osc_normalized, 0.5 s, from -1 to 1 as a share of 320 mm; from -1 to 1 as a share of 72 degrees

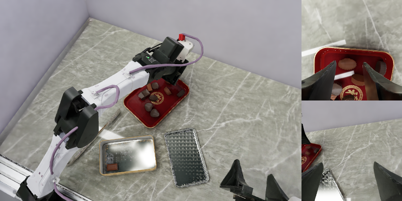R 308 -219 233, 100 5 0, 5 -98 -18, 89. L 583 97 62, 61 -19 -77, -27 -96 2, 50. Camera 167 -7 773, 36 17 -92, 41 -91 -1

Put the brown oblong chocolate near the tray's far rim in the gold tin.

[0.000, 0.000, 0.000, 0.000, 0.000, 0.000, -0.99, -0.001, -0.001, -0.007, 0.003, 0.002, 0.001, -0.14]
